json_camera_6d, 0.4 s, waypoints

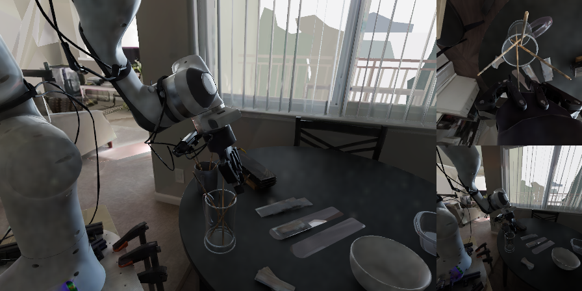R 58 107 670, 39 90 18, 20 -28 94, 43. Camera 562, 1 -92 -39
{"arm": {"position": [0.058, 0.107, 0.670], "rotation": [-0.897, 0.331, 0.291, 0.201, -0.280, 0.939], "gripper": 0.043}}

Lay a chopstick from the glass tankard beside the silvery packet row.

{"arm": {"position": [0.058, 0.105, 0.670], "rotation": [-0.897, 0.332, 0.292, 0.201, -0.281, 0.938], "gripper": 0.000}}
